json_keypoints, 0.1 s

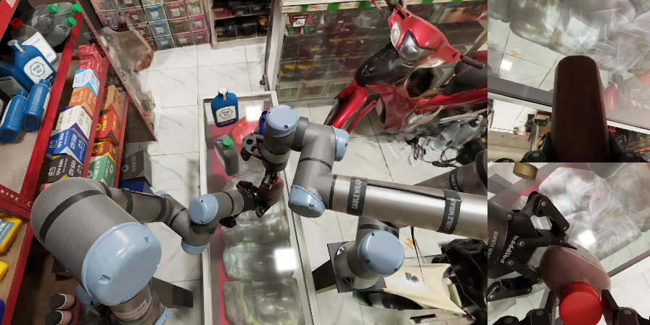R 263 -122 202, -1 0 -100, 87 -50 0, 46. L 251 -101 91, 35 -63 -69, 88 48 0, 50. Camera -113 -11 1025, 47 -3 -88, -9 -100 -2
{"right": {"points": [264.1, -121.6, 322.5, 234.9, -105.6, 202.6, 292.0, -138.6, 202.4]}, "left": {"points": [208.9, -24.8, 173.7, 281.2, -84.0, 90.7, 219.8, -117.5, 90.6]}}

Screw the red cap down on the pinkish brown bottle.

{"right": {"points": [264.0, -121.8, 322.2, 237.1, -106.8, 202.3, 289.8, -137.4, 202.1]}, "left": {"points": [208.9, -24.7, 173.8, 264.0, -93.3, 90.7, 236.9, -108.1, 90.7]}}
